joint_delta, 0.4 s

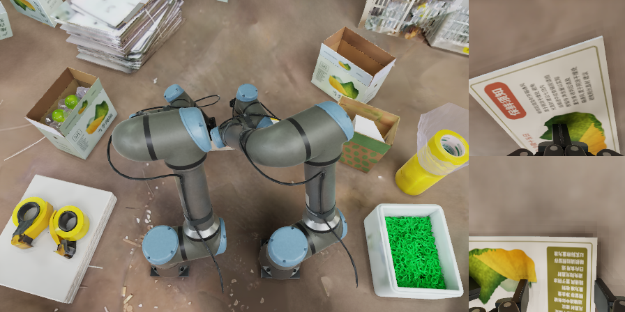R joints -62 -113 -116 -40 97 23, 517 -40 12, -1 10 -99, 8 -99 -10, 63. L joints -78 -114 -114 -58 63 -58, 509 53 16, -12 -48 -87, 96 -26 1, 1. Camera -231 -43 1269, 46 1 -89, 1 -100 -1

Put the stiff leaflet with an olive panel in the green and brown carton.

R437513490536634441499 L500498499501500500499
